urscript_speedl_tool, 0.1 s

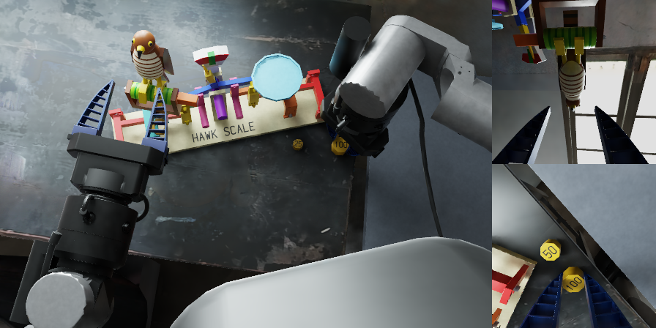R 169 849 290, 0 100 0, 67 0 -74, 28. L -149 617 283, 18 1 98, -98 -2 18, 60. Camera 869, 0 96 29, 100 0 0

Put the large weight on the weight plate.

speedl(in_tool([0.000, -0.002, -0.046, 0.00, 0.00, 0.00]), a=5) # right
rq_move(255) # right
speedl(in_tool([0.000, 0.000, 0.000, 0.00, 0.00, 0.00]), a=5) # left
rq_move(103) # left
